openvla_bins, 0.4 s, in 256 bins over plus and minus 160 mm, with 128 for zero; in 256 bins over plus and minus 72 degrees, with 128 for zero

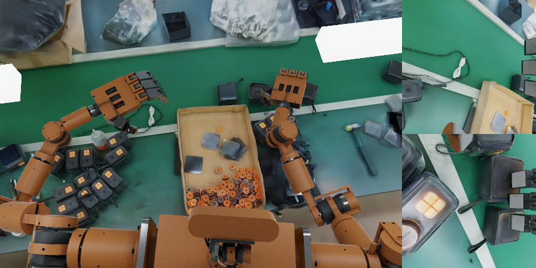R 327 -149 1463, -5 54 84, -94 25 -22, 83, tips -130 -42 140, -185 -134 126, -164 -166 126, -139 -192 113. L -236 -64 1259, -11 41 91, 21 -88 42, 114, tips -133 41 141, -208 171 111, -182 200 110, -153 225 99. Camera 1355, 1 -39 -92

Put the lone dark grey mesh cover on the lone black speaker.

127 124 116 128 128 128 198 128 129 129 122 124 127 123 124 126 123 124 126 128 128 128 128 128 128 240 128 128 128 128 128 128 128 128 128 128 128 128
